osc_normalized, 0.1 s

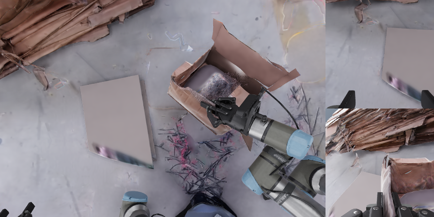R 504 -117 378, 61 64 -46, 46 -76 -46, 15. L 352 531 530, 45 -2 -89, 1 -100 2, 88. Camera 511 -35 1110, 2 9 -100, -27 -96 -10

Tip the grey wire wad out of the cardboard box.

[0.002, 0.012, 0.017, -0.004, 0.009, -0.018, 1.00, -0.004, 0.006, 0.009, 0.000, 0.000, 0.000, -1.00]
